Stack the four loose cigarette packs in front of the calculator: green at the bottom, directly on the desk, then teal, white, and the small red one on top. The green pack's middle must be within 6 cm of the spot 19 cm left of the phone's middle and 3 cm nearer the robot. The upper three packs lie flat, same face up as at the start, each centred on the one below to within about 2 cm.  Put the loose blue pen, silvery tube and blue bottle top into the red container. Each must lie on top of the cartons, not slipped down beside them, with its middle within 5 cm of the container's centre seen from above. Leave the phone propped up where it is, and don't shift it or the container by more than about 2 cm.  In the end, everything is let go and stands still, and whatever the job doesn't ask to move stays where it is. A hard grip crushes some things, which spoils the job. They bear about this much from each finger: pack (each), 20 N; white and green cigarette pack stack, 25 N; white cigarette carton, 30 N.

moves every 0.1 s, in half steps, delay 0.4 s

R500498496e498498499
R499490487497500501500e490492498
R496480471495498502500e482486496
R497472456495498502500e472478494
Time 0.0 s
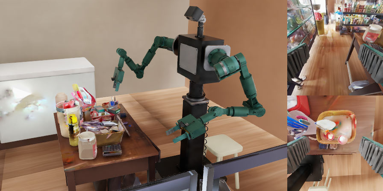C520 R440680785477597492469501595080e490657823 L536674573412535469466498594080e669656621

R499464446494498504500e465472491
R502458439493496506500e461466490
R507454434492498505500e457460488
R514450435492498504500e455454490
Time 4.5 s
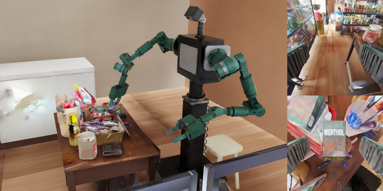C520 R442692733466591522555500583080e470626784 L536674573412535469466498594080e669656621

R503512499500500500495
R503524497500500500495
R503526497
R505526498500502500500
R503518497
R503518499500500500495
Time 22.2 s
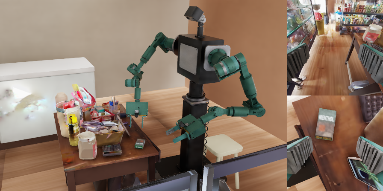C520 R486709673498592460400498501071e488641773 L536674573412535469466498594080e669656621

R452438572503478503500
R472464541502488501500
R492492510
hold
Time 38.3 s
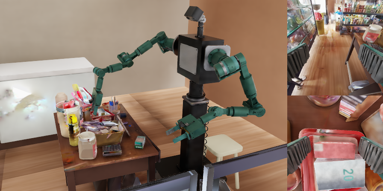C520 R404705722477597492465500594076e469621779 L536674573412535469466498594080e669656621

R500500500500500500493
R500502500500500500493
R500500500500500500494
hold
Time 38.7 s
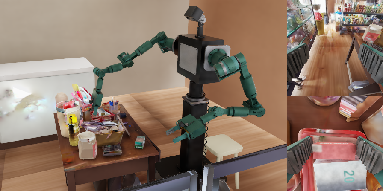C520 R404706722476597491465500594066e469622779 L536674573412535469466498594080e669656621

hold
hold
R500480500500500500507
R500458500
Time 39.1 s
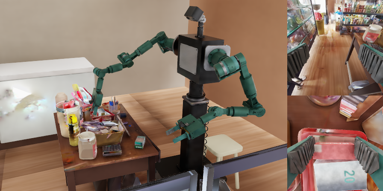C520 R404706722476597491465500594060e469622779 L536674573412535469466498594080e669656621

R509466505
R517478513500496500500
R522490517500494500500
R523502517501494498500
R522504515
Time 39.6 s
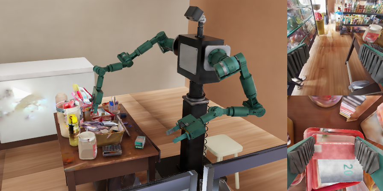C520 R405701722476597491464500593060e469622781 L536674573412535469466498594080e669656621

R522502517500496500500
R522500517500494500500
R520502514
R514500509500498500500
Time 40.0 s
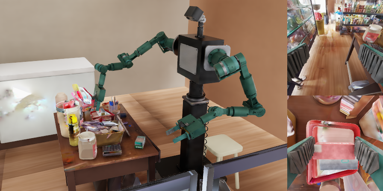C520 R409698724477597490461500592060e468626788 L536674573412535469466498594080e669656621

R505506504
R499508502
R502508501
R500504500
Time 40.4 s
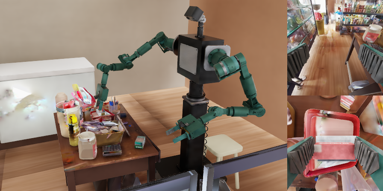C520 R414698727477597489458500591060e468629794 L536674573412535469466498594080e669656621

R500502500502500501519
R500500500502500501519
R500498500500500500511
hold
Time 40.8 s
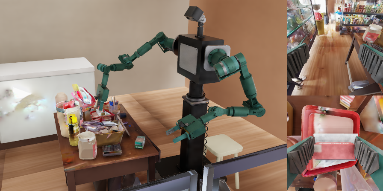C520 R414700728478597489458500591060e468630795 L536674573412535469466498594080e669656621

R500492500
R500486500
R500474500
R500460500
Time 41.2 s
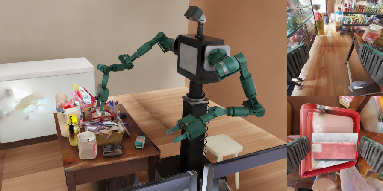C520 R414700728478597490458500591079e468630794 L536674573412535469466498594080e669656621

R500474500497484501500
R500494500497466501500
R501500503497464501500
R501498503497466501500
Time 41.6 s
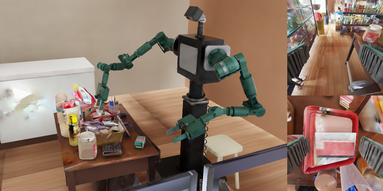C520 R415696728478597490458500591079e468629795 L536674573412535469466498594080e669656621

R501498503497464501500
R501498503497464501500
R501500503497464501500
R499500502497464501500
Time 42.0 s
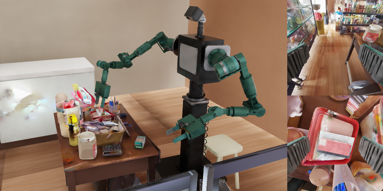C520 R415693728480596483438501578079e466628799 L536674573412535469466498594080e669656621

R501498503497466501500
R501498503497466501500
R501498503497464501500
R501498503497464501500
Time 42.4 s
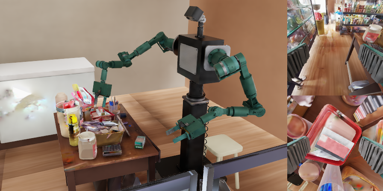C520 R415693728485596476418501557079e465627803 L536674573412535469466498594080e669656621

R500498500497464501500
R502498501497464501500
R502498501497466501500
R502498501497466501500
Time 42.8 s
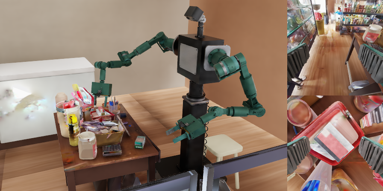C520 R416694728491595472405501532079e464626805 L536674573412535469466498594080e669656621

R502496501497464501500
R499496502497464501500
R500496500497464501496
R503498499498464499500
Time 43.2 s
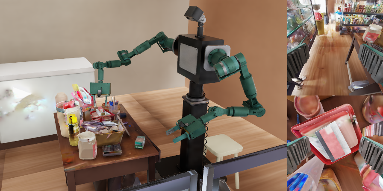C520 R416694729498595469400500504079e463624805 L536674573412535469466498594080e669656621

R502498501498466499500
R503496499497466501500
R503496499497480501500
hold
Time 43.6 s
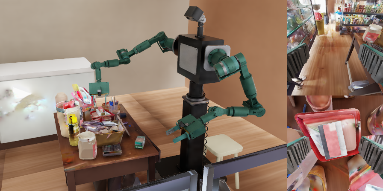C520 R416694729507595468403499476077e462620801 L536674573412535469466498594080e669656621

hold
hold
hold
R499512502
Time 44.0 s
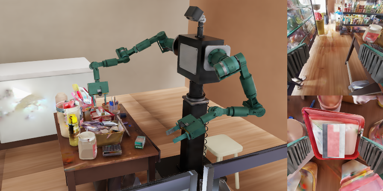C520 R416693729512594469409498458077e461617797 L536674573412535469466498594080e669656621

R499524502
R499526502
R501522503
R502524501
R500528500
R500528500
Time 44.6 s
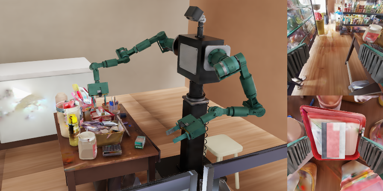C520 R416695729512594468409498458077e462617796 L536674573412535469466498594080e669656621

R500522500
R501516498500502500495
R501514498500502500495
R500510500500500500491
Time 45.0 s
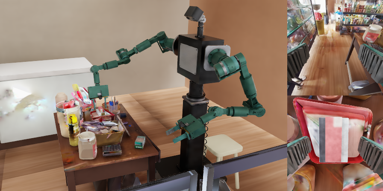C520 R416701730512594468409498458077e463618795 L536674573412535469466498594080e669656621

R500506500500500500491
R500504500500500500491
R500504500500500500491
R500502500500500500491
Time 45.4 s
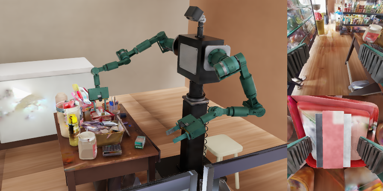C520 R416705729512594468409498458071e463619793 L536674573412535469466498594080e669656621

R500500500500500500491
R500500500500500500494
hold
hold
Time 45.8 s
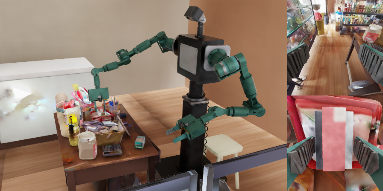C520 R416706730512594468409498458059e463619792 L536674573412535469466498594080e669656621

hold
R500500500500500500506
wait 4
R500496500
R500492500
R500484500
R500478500
R499470502
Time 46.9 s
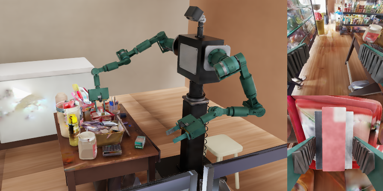C520 R416706729512594468409498458054e463619793 L536674573412535469466498594080e669656621

R500462500
R519458490500504500500
R540458479500508500500
R549462478500508500500
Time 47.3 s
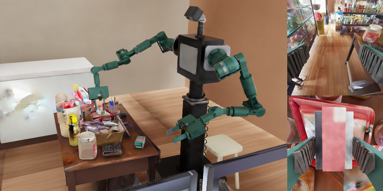C520 R416701729512594468409497458054e463619794 L536674573412535469466498594080e669656621

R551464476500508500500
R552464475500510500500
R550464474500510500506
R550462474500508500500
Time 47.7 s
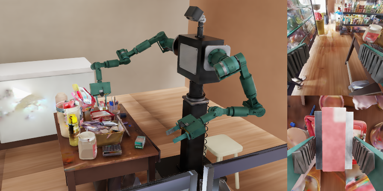C520 R422692725510594467407497462054e463621800 L536674573412535469466498594080e669656621

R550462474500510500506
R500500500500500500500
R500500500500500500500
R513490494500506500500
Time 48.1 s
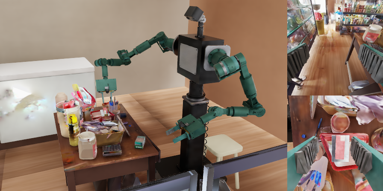C520 R433683720508594466405497470050e463624804 L536674573412535469466498594080e669656621

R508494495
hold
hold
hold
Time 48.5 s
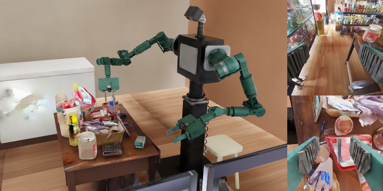C520 R437681718507594466404498473048e463624804 L536674573412535469466498594080e669656621

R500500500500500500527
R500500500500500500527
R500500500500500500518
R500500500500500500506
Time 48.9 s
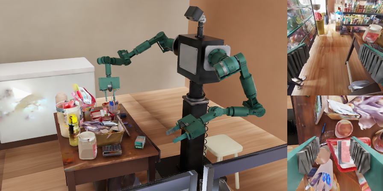C520 R437680718507594466404497473048e463624804 L536674573412535469466498594080e669656621

hold
hold
hold
hold
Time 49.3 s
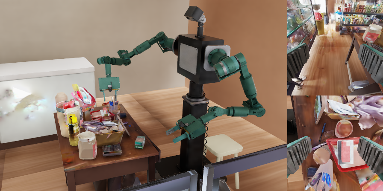C520 R437680718507594466404497473075e463624804 L536674573412535469466498594080e669656621

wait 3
R489506502e502502494
R464520510e504506489
R446538518500498500500e507510481
R445550527501496498500e508514478
R461552530501496496500e508512478
R480536520501496496500e506508485
R493514506e501502492
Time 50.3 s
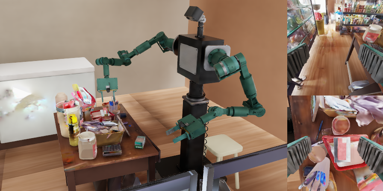C520 R432684720507594466404497472075e464625803 L536674573412535469466498594080e669656621

R500502500
hold
hold
hold
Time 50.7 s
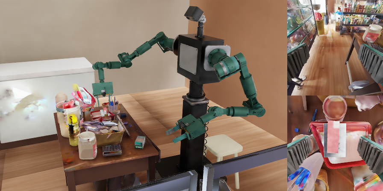C520 R425693725510594468405500469075e466627800 L536674573412535469466498594080e669656621

R501512498
R500524496
R500526496
R500524496
R500516496
R501514498
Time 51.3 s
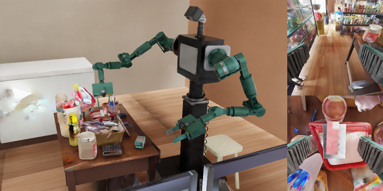C520 R424694724510594467405499469075e466627799 L536674573412535469466498594080e669656621

R500516500
R500518500
R500516500
R500514500
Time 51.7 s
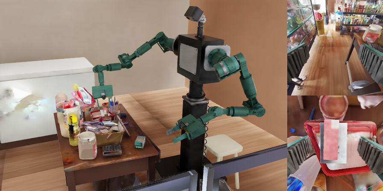C520 R424698723510594467405499469075e467628797 L536674573412535469466498594080e669656621

R500512500
R500510500
R500506500
R500506500500502500495
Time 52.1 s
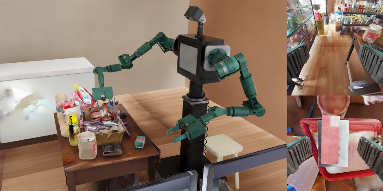C520 R424702723510594467405499469075e467629797 L536674573412535469466498594080e669656621

R500508500500502500495
R500508500500500500494
R500506500
R500506500500500500491
